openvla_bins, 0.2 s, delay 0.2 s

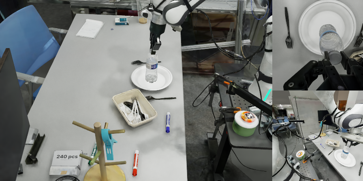R 84 -203 1509, -13 75 65, 17 67 -73, 30. Camera 1071, 0 -74 -68

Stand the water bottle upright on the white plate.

128 130 128 128 128 128 1
